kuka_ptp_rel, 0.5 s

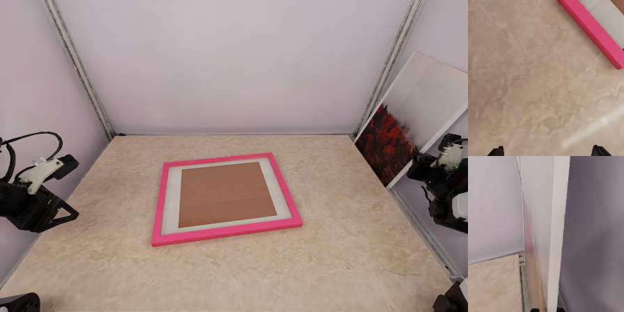R joints -27 107 33 72 -16 7, 427 -569 147, 98 -20 -4, -20 -97 -12, 8. L joints 11 51 52 -66 19 37, 204 383 183, 44 -24 -86, -50 -87 -1, 54. Camera -86 3 579, 77 0 -64, 0 -100 0

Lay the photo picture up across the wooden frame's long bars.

R: PTP_REL {A1 0.03, A2 -0.10, A3 0.05, A4 -0.21, A5 -0.86, A6 0.06}
R: GRIP(0.0)
